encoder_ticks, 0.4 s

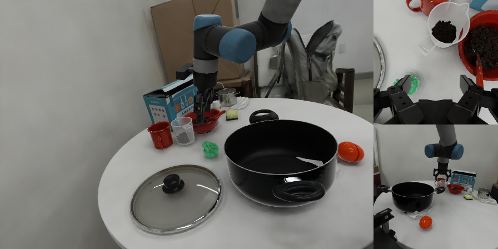R joints -198 -49 101 -154 -83 -39, 688 -59 123, 24 4 -97, 35 -93 5, 77. Camera 206 454 405, 69 -61 -40, -71 -67 -21
-210,1485,3198,293,1099,1606,77

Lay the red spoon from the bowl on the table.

-221,1564,2975,600,1017,1689,77
